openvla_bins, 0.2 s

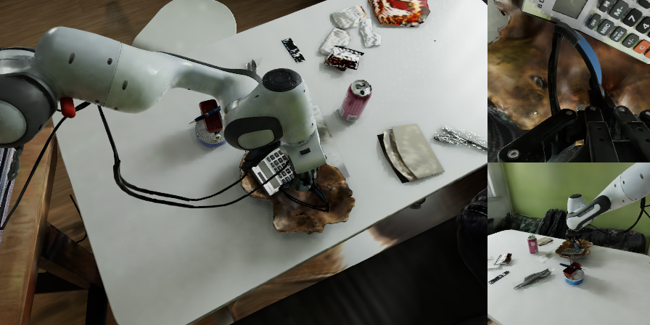R 166 57 899, 29 60 75, 51 -76 41, 9. Camera 897, 0 -45 -89

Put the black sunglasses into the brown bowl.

128 128 128 128 128 128 1
